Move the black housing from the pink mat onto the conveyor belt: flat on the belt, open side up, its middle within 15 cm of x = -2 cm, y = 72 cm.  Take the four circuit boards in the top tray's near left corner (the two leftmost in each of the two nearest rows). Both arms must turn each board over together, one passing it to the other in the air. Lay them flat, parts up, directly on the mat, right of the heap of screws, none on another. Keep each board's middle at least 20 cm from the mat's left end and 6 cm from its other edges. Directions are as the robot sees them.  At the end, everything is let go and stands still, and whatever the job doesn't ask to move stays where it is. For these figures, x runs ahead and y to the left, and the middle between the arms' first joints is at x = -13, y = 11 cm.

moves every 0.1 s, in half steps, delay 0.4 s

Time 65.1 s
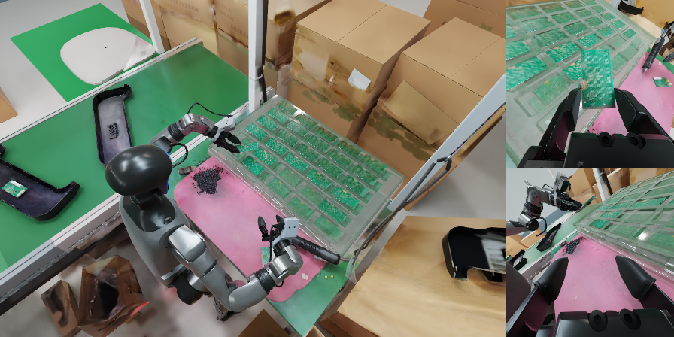C557 R512719349465515592584549524067e490709285 L489715414581556482494477403047e418698405

R494462549532498536500 L524438466486500466500
R497460547533498534500 L523436470485500463500
R494458549533496534500 L524436468485500463500
R496456549533496534500 L523438470484498465500
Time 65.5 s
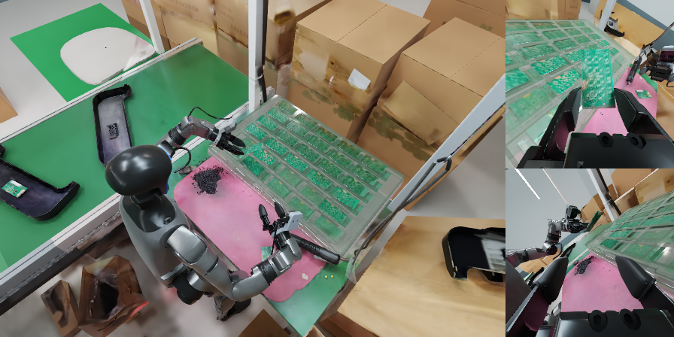C557 R512713358464488592572559536067e492714292 L493709407587542476490467406047e419703403

R494458549533494534500 L522438467484500465500
R494458549533494534500 L521440469484500465500
R494456549533496532500 L519442468484498465500
R493468533523496520500 L512452483490498473500
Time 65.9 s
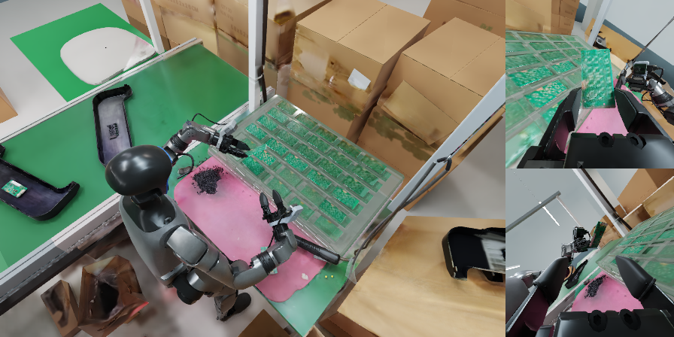C557 R512707366469463588559565548067e491718301 L497704400592526472484459410047e422708400

R494470530521496518500 L510454484491498476500
R494470530521496518500 L511456487492498478500
R493466533523496518500 L510456482491498476500
R492474523515496511500 L505462491494498481500
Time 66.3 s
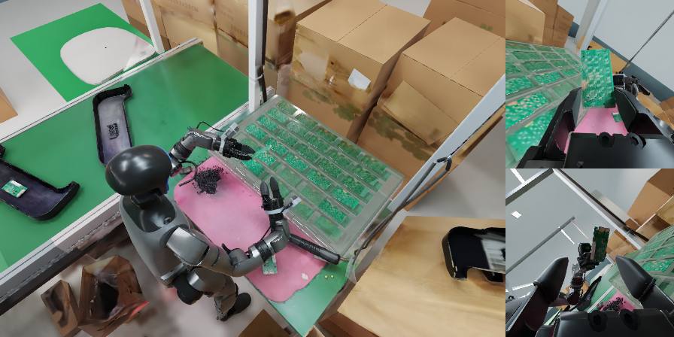C557 R512701374479442579545566560067e489722310 L501699393595509469477452415047e425713395

R491476520512496508500 L504466493495498484500
R489478520512496508500 L504466495495498484500
R489476521515494507500 L505466491495498484500
R491476520515494507500 L504468493497498484500
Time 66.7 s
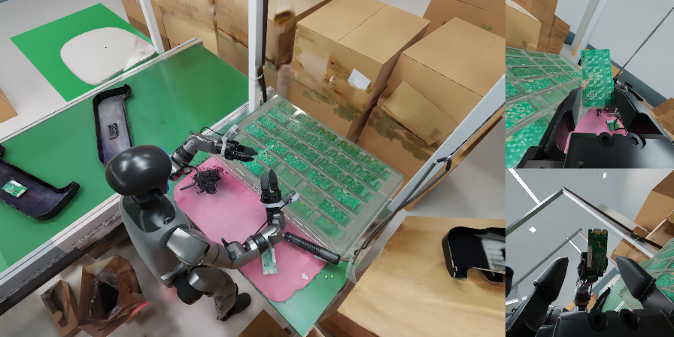C557 R512697378487432572538563568067e487723316 L503696390595499469472449418047e427716392

R489474520515494507500 L504468493497498484500
R487476521515494507500 L504470493496498486500
R487478519511496504500 L503472492498498487500
R487482514508496501500 L501476498499498489500
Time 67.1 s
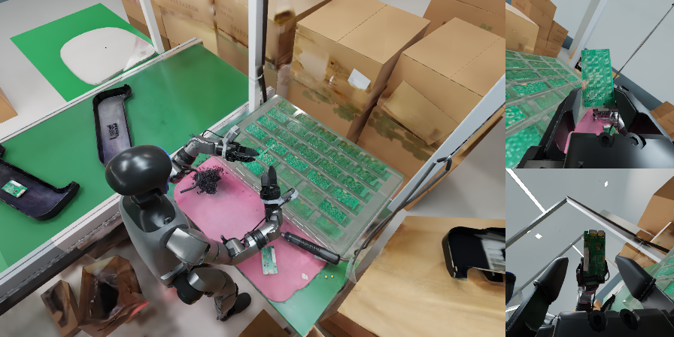C557 R513696380491428568534562570067e486723318 L504694388595494469470448420047e427717391

R487484508504494499500 L499478502501498492500
R487484508505494497500 L499480502501498492500
R485484508505494497500 L499480502503498492500
R484486509503494497500 L499480502503498492500
